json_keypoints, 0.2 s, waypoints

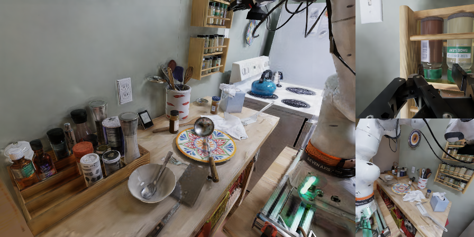R 678 -429 583, 95 -21 -24, 21 98 -1, 45. Camera 28 646 459, 62 -63 -46, -69 -72 5
{"arm": {"points": [564.1, -403.6, 612.1, 670.8, -460.6, 583.3, 684.8, -396.7, 582.8]}}

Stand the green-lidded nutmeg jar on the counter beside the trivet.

{"arm": {"points": [564.0, -405.7, 619.5, 670.1, -462.7, 588.1, 684.1, -398.2, 587.6]}}
